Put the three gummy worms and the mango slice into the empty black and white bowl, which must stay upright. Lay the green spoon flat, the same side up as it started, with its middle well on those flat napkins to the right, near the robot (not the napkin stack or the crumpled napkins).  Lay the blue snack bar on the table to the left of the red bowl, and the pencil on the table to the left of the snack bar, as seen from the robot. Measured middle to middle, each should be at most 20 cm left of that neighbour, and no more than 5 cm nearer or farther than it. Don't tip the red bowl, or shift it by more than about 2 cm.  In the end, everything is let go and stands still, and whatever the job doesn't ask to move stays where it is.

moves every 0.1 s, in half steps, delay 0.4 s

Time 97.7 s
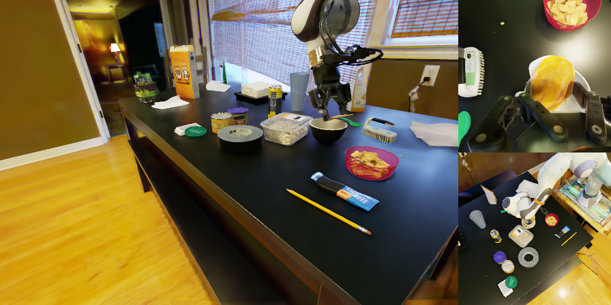C527 R581563417518589458406503467065e596430353

R475526502497504508490
R476526504498504506490
R475520505500502507490
R475516505500502507490
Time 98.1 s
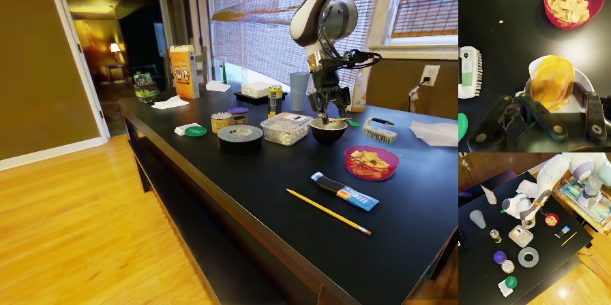C527 R581565417518589458406504467065e595432355

R474512507500502507490
R476510508500502507490
R477510506500502507490
R478510505500504507490
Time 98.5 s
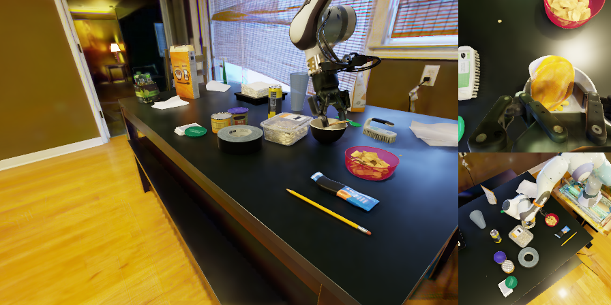C527 R581567417518588457406504467065e594433355

R481510504500502507490
R488508504
R494506506
R499502504
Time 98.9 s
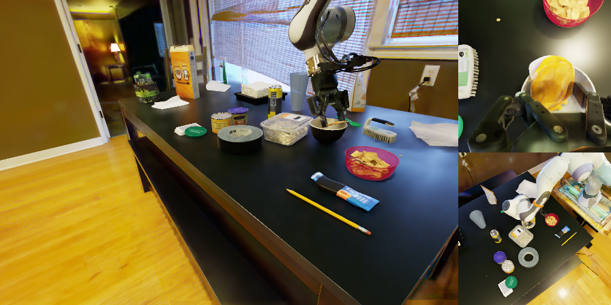C527 R580567417518588457406503467065e594433356

hold
hold
hold
hold
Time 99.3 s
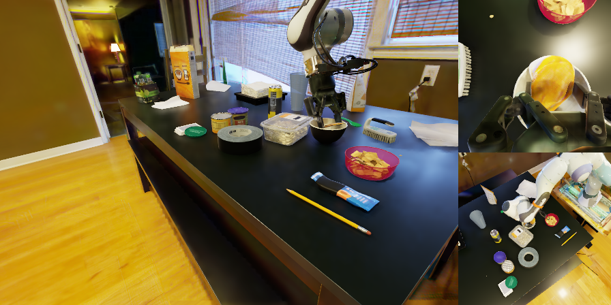C527 R578568418516589457405501468065e594434356

hold
hold
hold
hold
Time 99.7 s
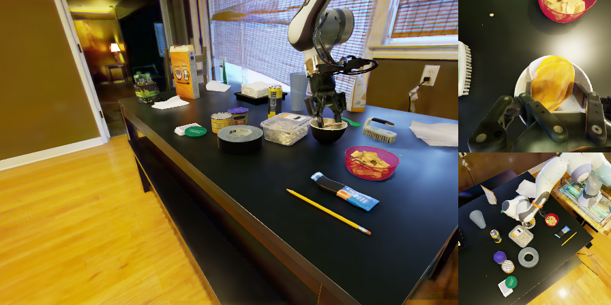C527 R578569418515589457405501468065e594434356

R501498498500500500514
R501498498500500500508
R501498498500500500508
hold
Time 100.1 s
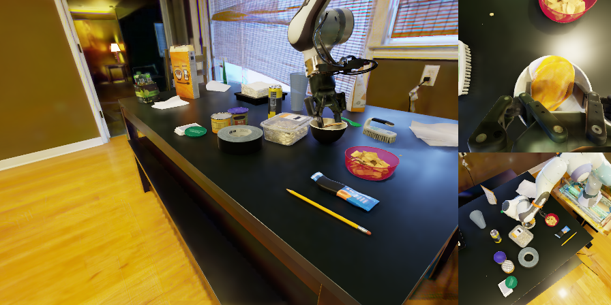C527 R578569418515589457405500468065e594434356

hold
hold
hold
hold
